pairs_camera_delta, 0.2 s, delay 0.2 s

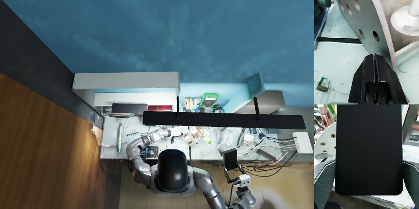R 408 339 881, -27 -80 54, 96 -26 9, 71. L 160 195 1053, 85 13 52, 5 95 -32, 0. Camera 1105, -2 -35 -94

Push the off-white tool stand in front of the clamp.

R: position x=+0 y=+0 z=+0 rotation rx=+0.1 ry=+0.0 rz=+0.0 grip=-16 | L: position x=+16 y=+48 z=-16 rotation rx=-0.7 ry=+0.5 rz=+1.5
